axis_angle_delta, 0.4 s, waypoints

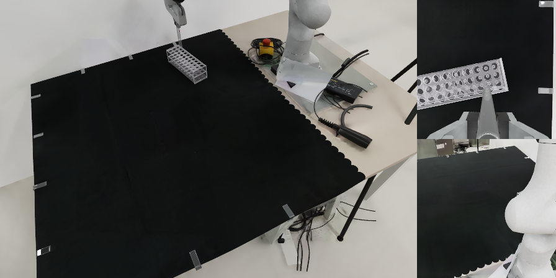R 424 -404 215, -1 0 -100, 0 -100 0, 15. Camera 776 788 847, -23 -58 -78, -91 42 -5

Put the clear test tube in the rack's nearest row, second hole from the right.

position: 0.0 -0.6 -0.2; rotation: 0.78 0.23 0.58 0.1; gripper: 1.2
